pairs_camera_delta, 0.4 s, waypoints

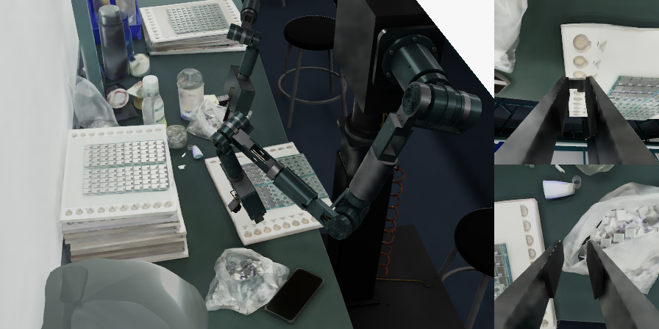R -57 -133 2157, -29 80 53, -22 -60 77, 24. L 25 133 1829, 32 66 68, -37 -57 73, 16. Camera 1306, 0 -79 -61

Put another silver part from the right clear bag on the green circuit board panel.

R: position x=-55 y=-40 z=+62 rotation rx=+1.7 ry=+6.5 rz=-3.2 grip=-1 | L: position x=+43 y=-67 z=+91 rotation rx=-0.4 ry=+3.8 rz=+3.0 grip=-5
